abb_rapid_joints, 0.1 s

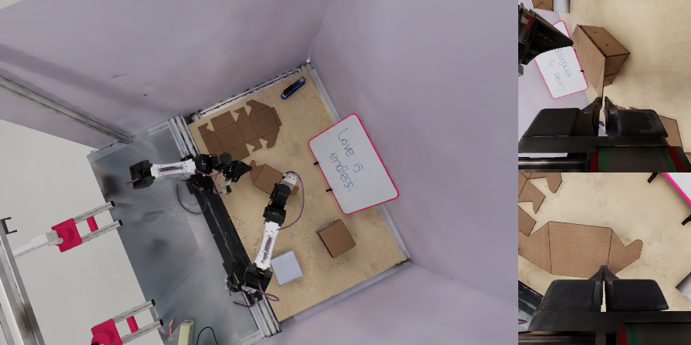R joints 45 111 88 -29 2 5, 346 33 111, 44 39 -80, 63 -77 -3, 0. L joints -14 46 17 -9 28 101, 255 190 104, 55 -62 -56, -49 30 -82, 10. Camera 236 43 1490, 4 8 -100, 89 -45 0
T_ROB_R: MoveAbsJ [44.7,111.2,87.9,-29.5,2.3,4.7], vmax, fine, tool0;
T_ROB_R: g_MoveTo 0.0;
T_ROB_L: MoveAbsJ [-13.8,46.2,17.3,-9.5,27.5,100.7], vmax, fine, tool0;
T_ROB_L: g_MoveTo 10.2;

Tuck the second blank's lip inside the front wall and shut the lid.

T_ROB_R: MoveAbsJ [43.0,111.4,83.2,-19.2,-1.0,6.9], vmax, fine, tool0;
T_ROB_L: MoveAbsJ [-10.9,47.3,17.6,-3.8,35.0,97.9], vmax, fine, tool0;
T_ROB_L: g_MoveTo 15.7;
